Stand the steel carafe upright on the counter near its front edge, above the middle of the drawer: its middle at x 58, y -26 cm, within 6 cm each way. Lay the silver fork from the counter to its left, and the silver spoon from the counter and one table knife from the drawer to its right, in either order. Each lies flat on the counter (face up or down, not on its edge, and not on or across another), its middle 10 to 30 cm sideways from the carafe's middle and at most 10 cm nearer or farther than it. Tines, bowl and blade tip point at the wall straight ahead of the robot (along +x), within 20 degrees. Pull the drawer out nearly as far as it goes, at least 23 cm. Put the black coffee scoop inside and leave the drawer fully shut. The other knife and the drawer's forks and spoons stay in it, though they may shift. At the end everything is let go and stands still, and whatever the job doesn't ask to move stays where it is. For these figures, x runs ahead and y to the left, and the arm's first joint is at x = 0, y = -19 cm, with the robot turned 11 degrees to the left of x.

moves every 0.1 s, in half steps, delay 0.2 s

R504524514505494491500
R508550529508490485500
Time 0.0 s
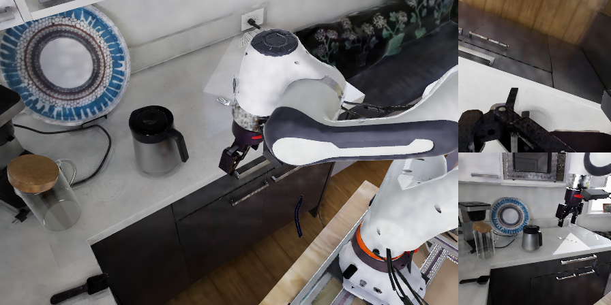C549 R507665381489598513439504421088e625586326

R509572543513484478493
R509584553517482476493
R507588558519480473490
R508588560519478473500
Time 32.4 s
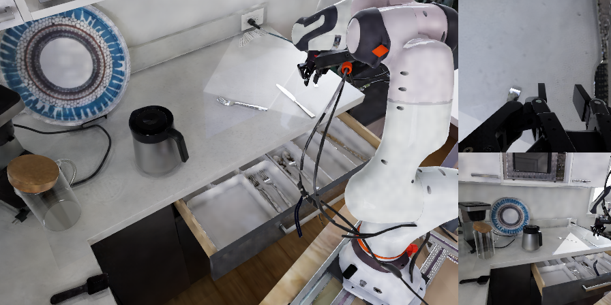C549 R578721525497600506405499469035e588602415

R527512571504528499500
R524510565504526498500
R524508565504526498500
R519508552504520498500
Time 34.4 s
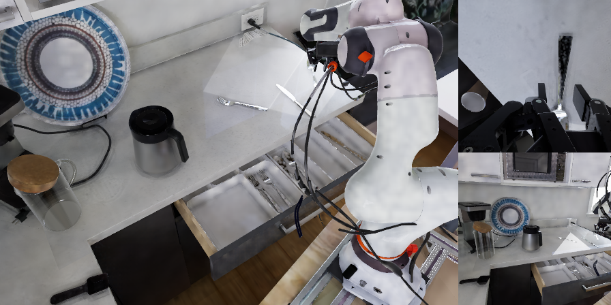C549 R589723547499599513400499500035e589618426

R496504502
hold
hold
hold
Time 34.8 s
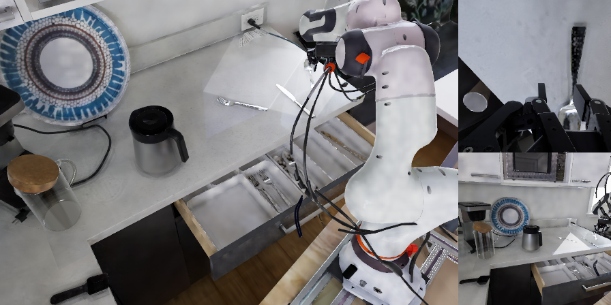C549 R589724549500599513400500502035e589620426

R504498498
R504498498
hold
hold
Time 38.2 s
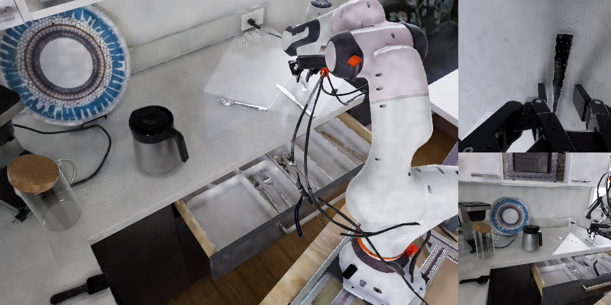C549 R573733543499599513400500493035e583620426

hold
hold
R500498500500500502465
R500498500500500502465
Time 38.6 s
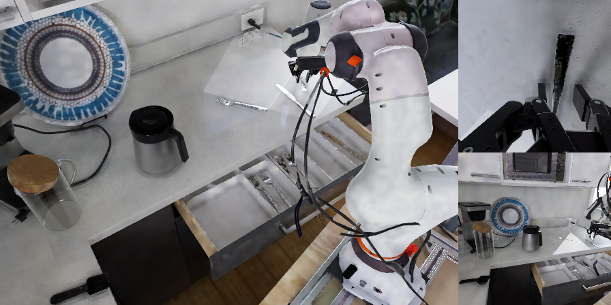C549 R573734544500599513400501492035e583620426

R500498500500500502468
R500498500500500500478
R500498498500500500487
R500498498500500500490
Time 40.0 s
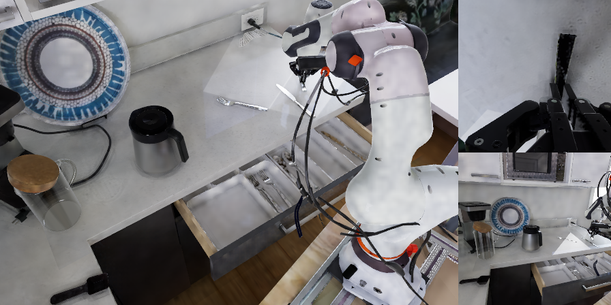C549 R573733544499599514400500493010e583619426

R514438432494468499490
R519464409494458499490
R523486392494452499490
R524498390496450501490
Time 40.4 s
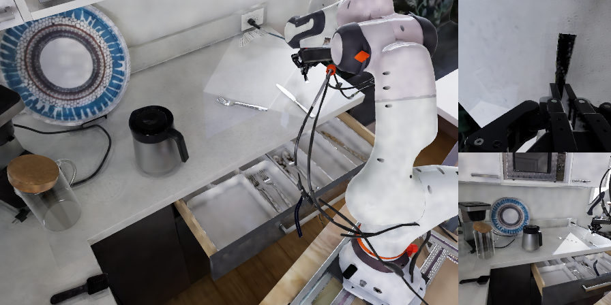C549 R574723542498599516402501483010e584612422

R525508392498448500490
R524510400498452500490
R519506423500464500490
R512516448500478500490
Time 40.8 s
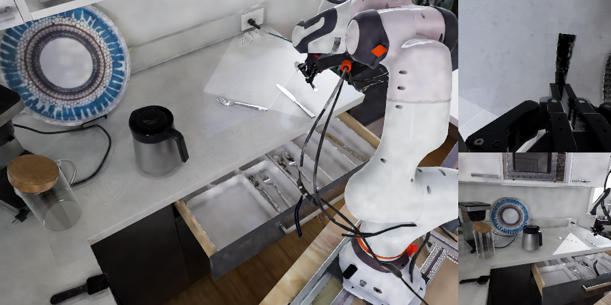C549 R577723528494599512409500458010e588603415

R506522471502486500490
R502528484502492502490
R503530492502494502490
R504526498
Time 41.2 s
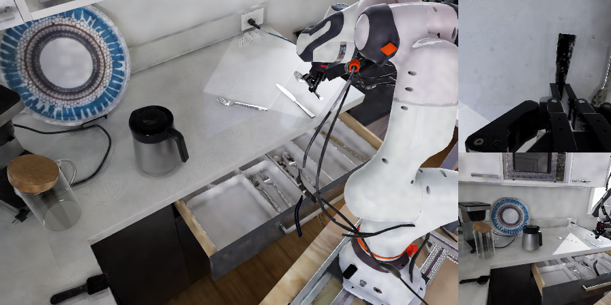C549 R579726519493599511416500446010e591599412

R505518505
R503518510
R504520514
R504520514
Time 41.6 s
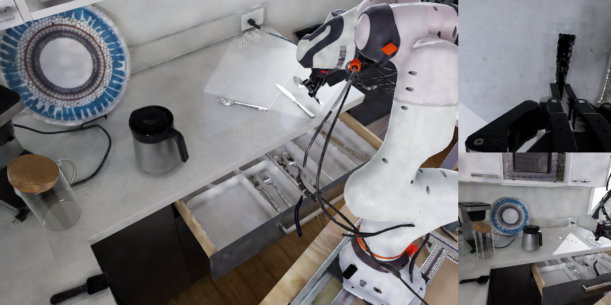C549 R579729517493599511417501444010e591599412

R504524516
R502524516
R502520516
R502514516
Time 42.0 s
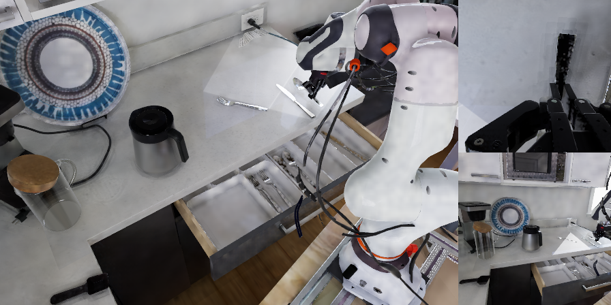C549 R579731517493599511417501444010e591600413

R502510518
R502506518
R502506518
R502506518
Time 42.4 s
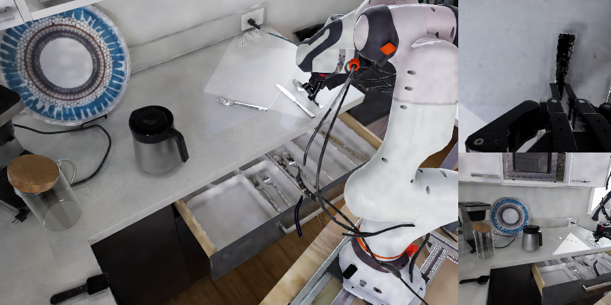C549 R579733516493599511417501444010e591601413

R502506516
R502504516
R500504512
R497502508
R496500502
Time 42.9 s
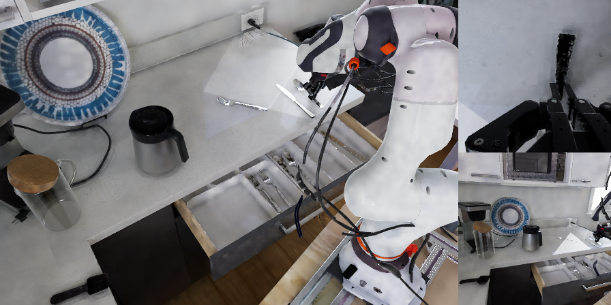C549 R579733518493599512417501444010e591601414

hold
R498498498
R499498496
R501498496
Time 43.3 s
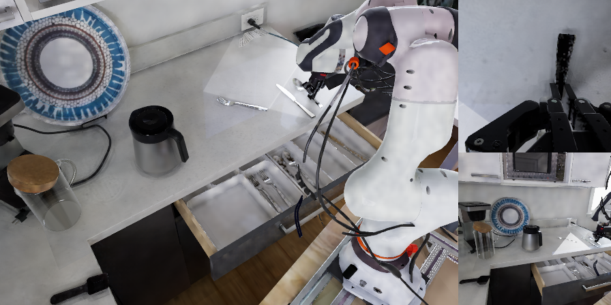C549 R579734519492599512417500445010e591602415

R501498496
R501498496
R501498496
R501498496
R501498496
R501498496
R501498496
R501498496
R501498496
R501498496
R501498496498500498526
R501498496498500498526
R502496498500500498525
R500496500500500500522
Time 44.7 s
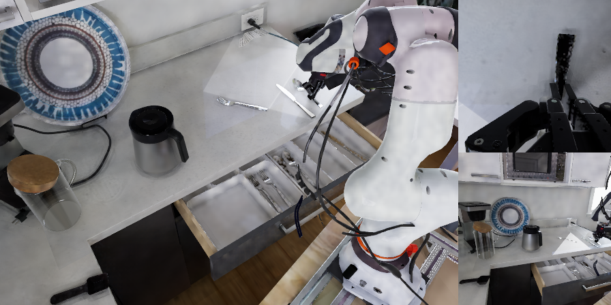C549 R579734519492599512417500445012e591602415

R500498500500500500513
hold
hold
hold
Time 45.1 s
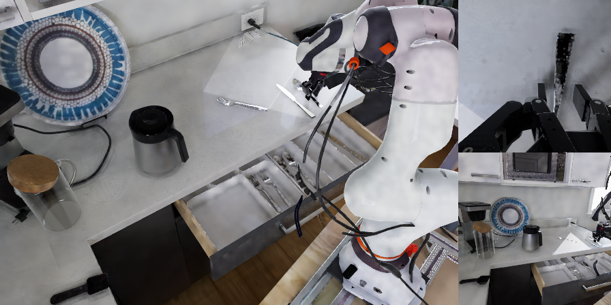C549 R579733519492599512417500445036e591602414

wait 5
R500472500
R498442500
R479426495498492498500
R458420489498484498500
R431444482498476496500
R415470479496470497500
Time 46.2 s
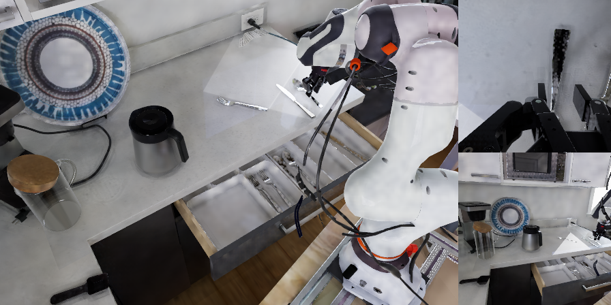C549 R578727518492599511418500443036e591599412

R406494476495466495500
R406506476495462493500
R411510479497462492500
R411508483497462492500
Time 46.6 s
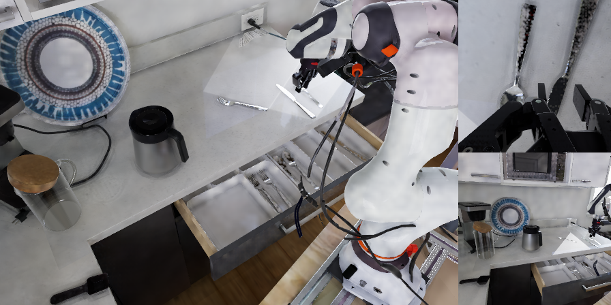C549 R565721515492599507426499432036e587596409

R411508485497464492500
R412508489497464492500
R410508493497464492500
R409510495499462492500
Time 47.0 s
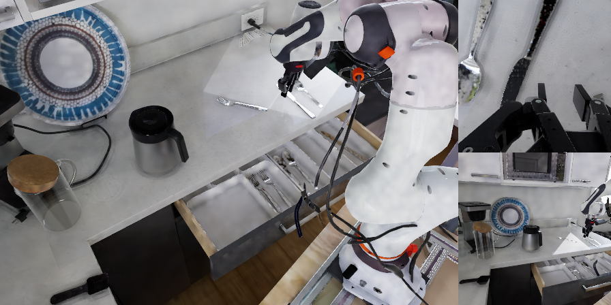C549 R551722509494600503440499420036e583596408

R413512499499464492500
R424514502499468494500
R436514504499474494500
R459512511499482496500
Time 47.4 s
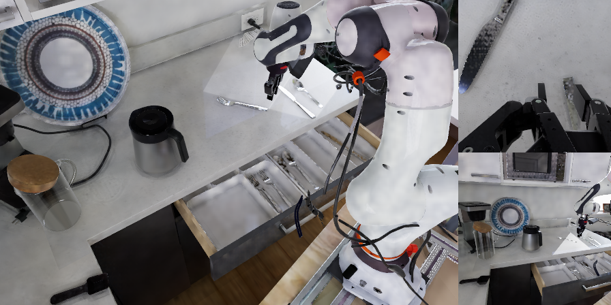C549 R538722505496600501455499410036e579597409

R468510514501486496500
R472510516501486496500
R471510514501488496500
R471510512502488498500
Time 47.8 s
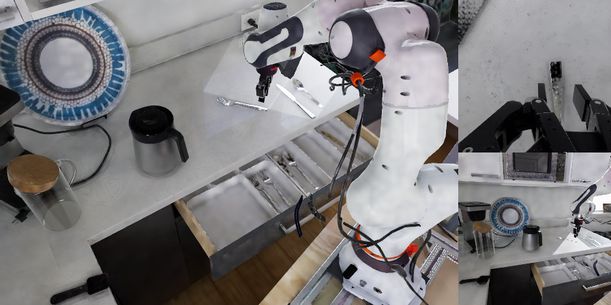C549 R531722504498600500464499407036e576599409

R471510514502490498500
R473510513502490498500
R475508513502490498500
R475508513500490498500
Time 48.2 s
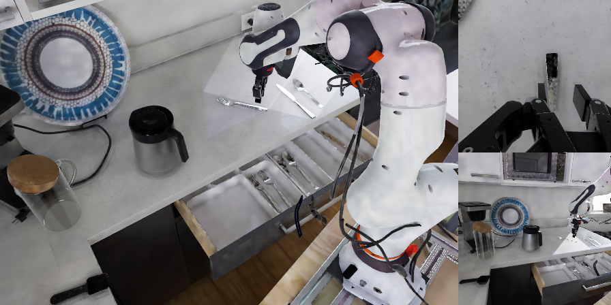C549 R527723503499600499469499405036e575599410

R480508515500492498500
R486508516
R490510519
R494510519
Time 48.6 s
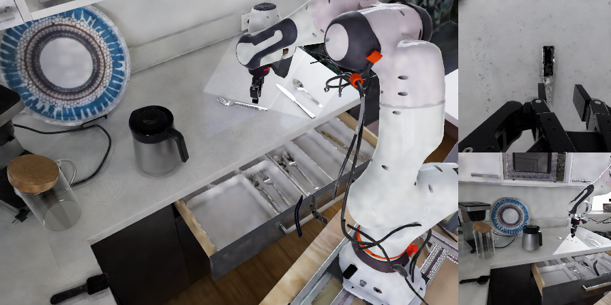C549 R525722502500600499472499404036e574600410

R494510517
R494508517
R494508515
R495506511
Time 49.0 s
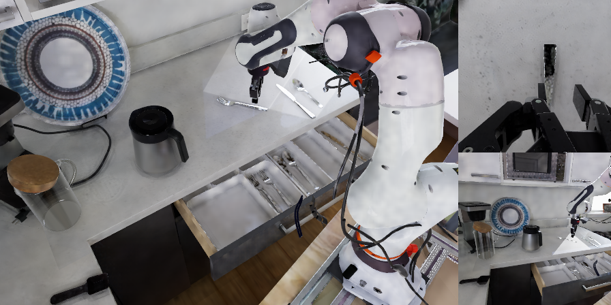C549 R524723503500600499473499404036e574601410

R499504506
hold
hold
R502496498
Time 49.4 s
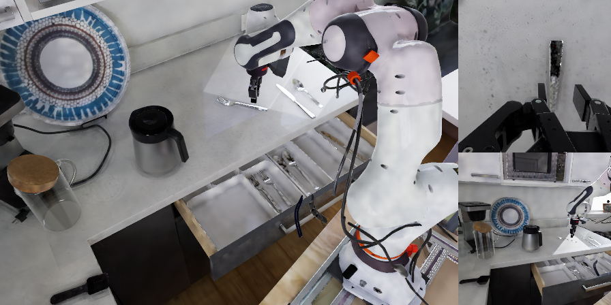C549 R523724505500600499474499403036e573602412

R499496496
R499496496
R501498496
R502498498
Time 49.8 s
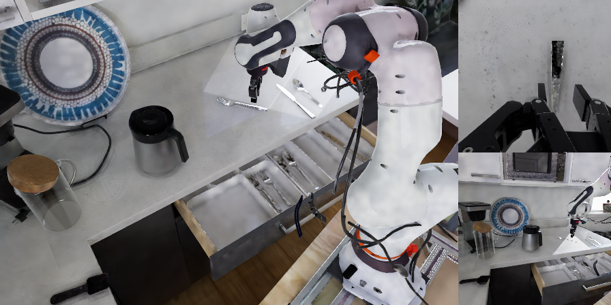C549 R524724505500600499474499404036e574602412

R502498498
R502498498
R502498498
R502498498
R502498498
R502498498
R502498498
R502498498
R502498498
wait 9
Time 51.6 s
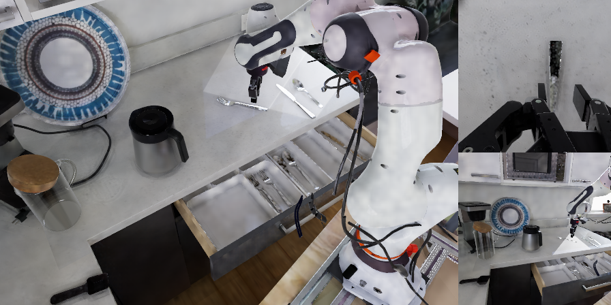C549 R524724505500600499473499404036e574602412

hold
R488512503502498500500
R478522505502496500500
R478522505
R479532507
R485540512502498502500
R488544516
R490540517
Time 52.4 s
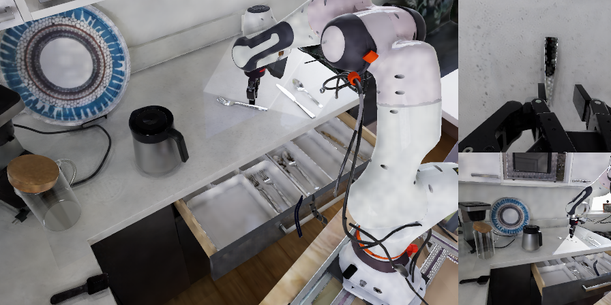C549 R522725503501600499475499403036e573603412

R488536518
R488532518
R488528518
R488528520
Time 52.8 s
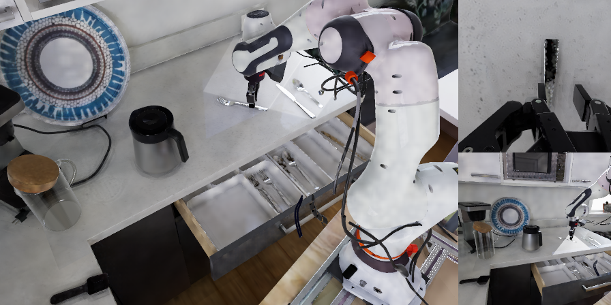C549 R522729503502600498476499403036e572604413

R488528520
R488526520
R488526520
R488522520
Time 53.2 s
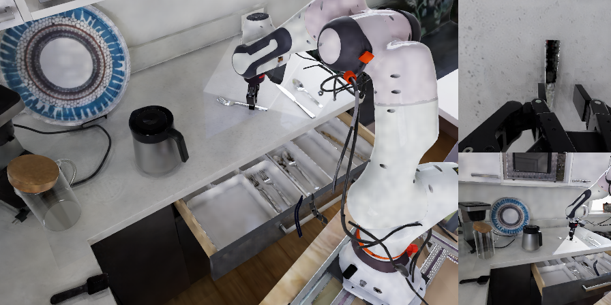C549 R522731503502600498476499403036e572605414

R488518520
R486516520
R486514520
R488514518
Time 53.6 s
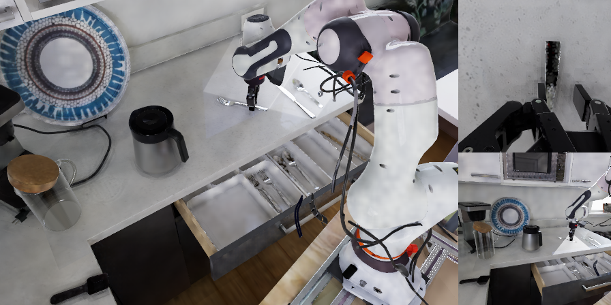C549 R522732503501600499476499403036e572606414

R492512513
R495506509
R499502504
hold
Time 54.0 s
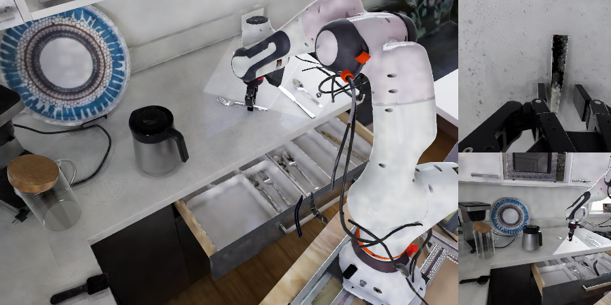C549 R521734505500600500476500403036e571607415

R500496500
R502496498
R501498496
R501498496
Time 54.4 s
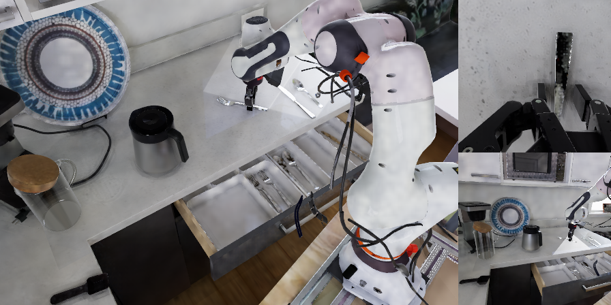C549 R520734506500600500476500403036e571608416

R501498496
R501498496
R501498496
R503498496
R503498496
R503498496
R503498496
R503498496
R503498496
R503498496
R503498496
R501498496
R502498498
R502496498
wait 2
R500500498500498498465
R500500500500498500465
R500502500500500500468
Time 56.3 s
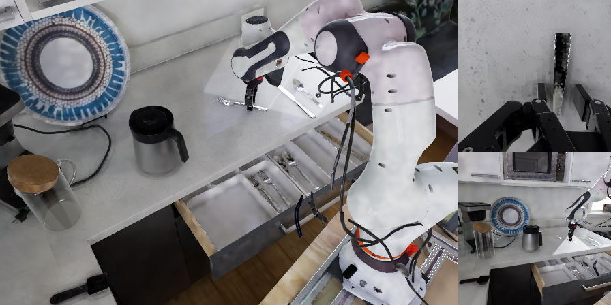C549 R520734505500600500476500403034e571608416

R500502500500500500478
R498502500500500500487
R498500500500500500489
R498500500500500500489
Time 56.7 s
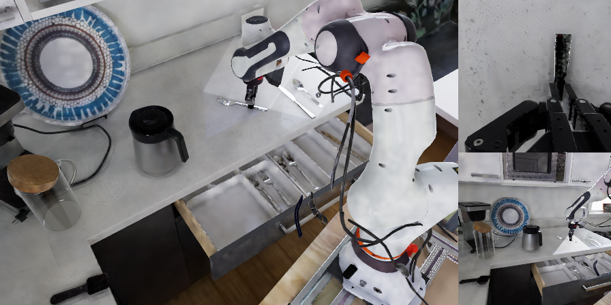C549 R521734505501600500476500403012e571607415

R498500500500500500489
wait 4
R500474502
R500448502
R495426491500504500490
R489414479500510500490
R476434453500520502490
R465458430498528502490
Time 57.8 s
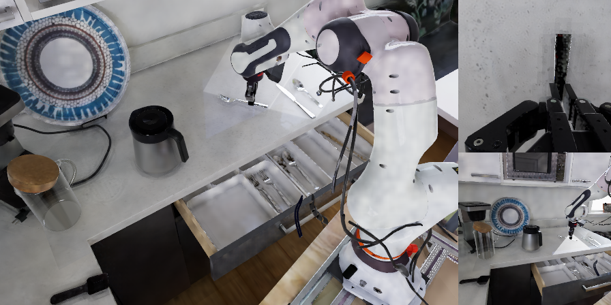C549 R521728505502600501475501403012e571605413

R461484412497534504490
R460498406497538504490
R460502408499540504490
R461502414502540504490
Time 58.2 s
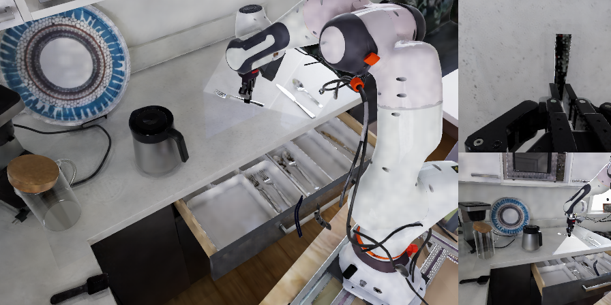C549 R516721497503600500463501407012e570599407

R461500418503540506490
R461498418503540506490
R462496420503540506490
R462496422505540505490
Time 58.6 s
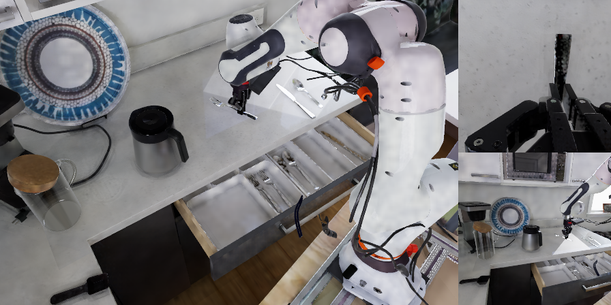C549 R510723484504600498446501416012e568595402

R462496422505540505490
R462498420505540505490
R462502422503540506490
R465508428503538508490
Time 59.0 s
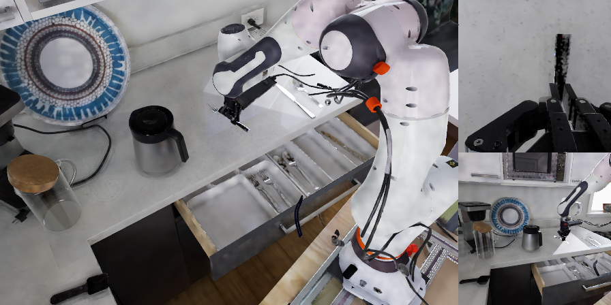C549 R505723472504600499431502428012e566592396

R471506449503528508490
R482518470503520508490
R488526485503512506490
R491532495501510506490
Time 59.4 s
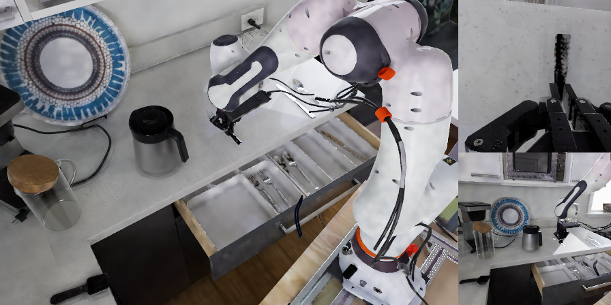C549 R500724461504600499420502440012e564590392

R490534499501508506490
R486532502501506506490
R482532504501504506490
R483530506503502506490
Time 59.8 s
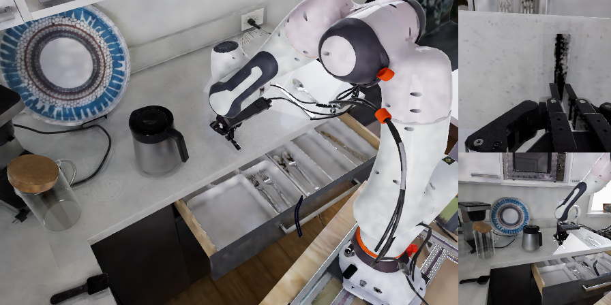C549 R501728458504600499418502443012e564590392

R483528508503502506490
R485526510503502506490
R485524510
R487520510
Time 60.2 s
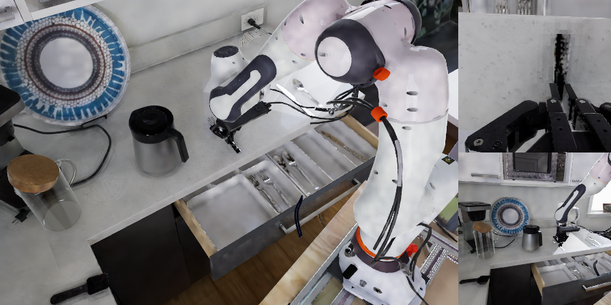C549 R500731458503600499417502444012e563591393

R485516510
R485512510
R485510510
R485508510
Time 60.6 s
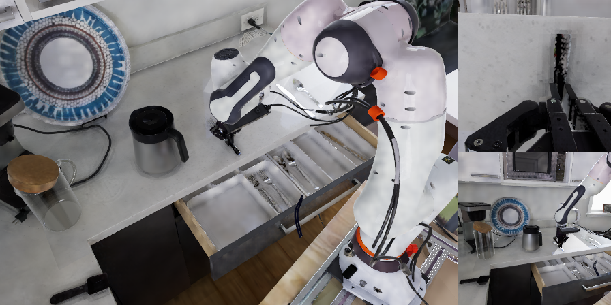C549 R500733458503600499417502444012e562592394

R485508510
R489508507
R491506507
R495504505
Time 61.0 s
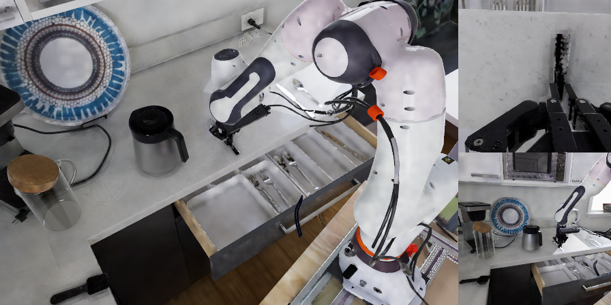C549 R500733458502600500417501444012e562592394

R497500504
R496500502
hold
hold
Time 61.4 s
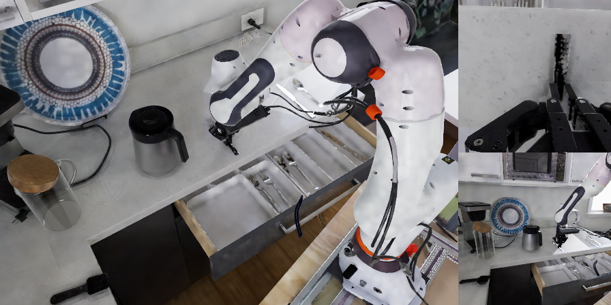C549 R499734459501600500417501444012e562592395

hold
hold
hold
hold
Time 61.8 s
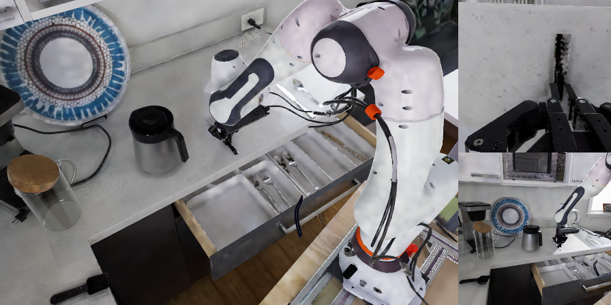C549 R499734459501600500417501444012e561593395

R502500498498500500524
R502500498498498500524
R502500498498498500524
R502500498500498500515
R502498500500498500505
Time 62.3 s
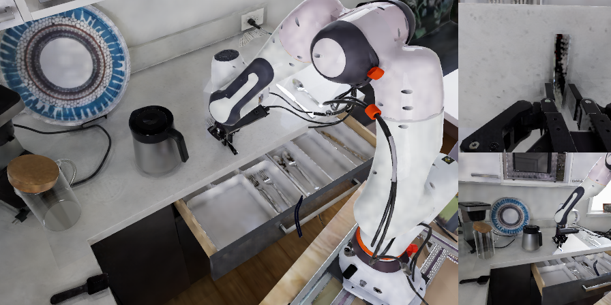C549 R498734459501600500416500445025e561593395

hold
hold
hold
hold
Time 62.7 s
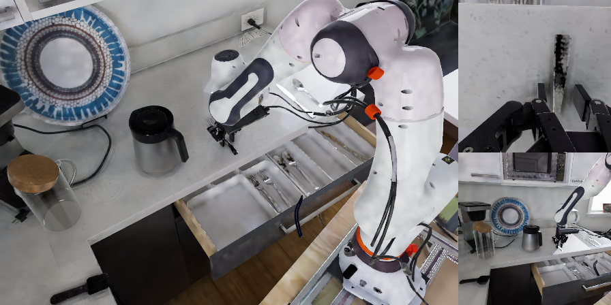C549 R498734459501600500417500445035e561593395

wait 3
R502470500
R502444500
R497418494
R492402487
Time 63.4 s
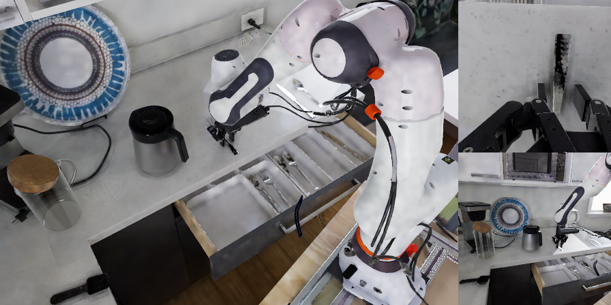C549 R498733459500600500417500444035e562592394

R485398476
R480402466
R477408463498500498506
R475412461498500498506
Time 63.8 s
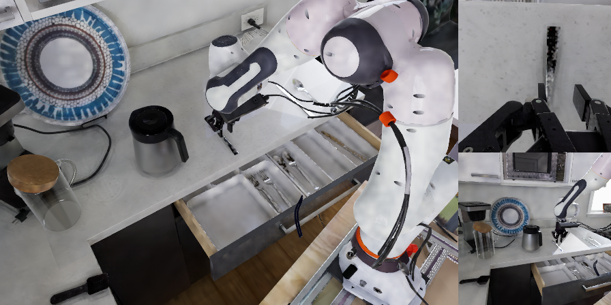C549 R496721459500600501417500444035e565588389

R473414463498502498508
R473414463
R471416463500502498500
R471416463502502500500
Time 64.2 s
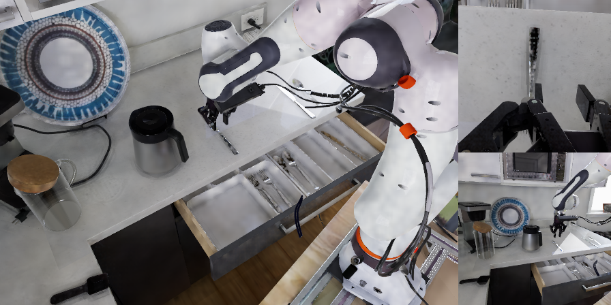C549 R492708455500600500418500443043e567584383

R464422458506498501500
R462426454509494505500
R455436447513484508505
R452446442518478512505
